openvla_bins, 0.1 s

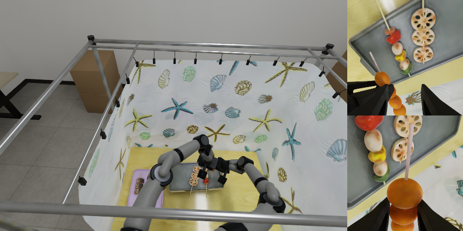R 253 323 1115, -58 27 77, -76 -52 -39, 29. L 187 302 1023, 1 64 77, -90 -32 28, 34. Camera 1212, 2 -69 -72

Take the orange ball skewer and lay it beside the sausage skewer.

125 128 127 125 122 142 51 126 130 127 123 127 121 96
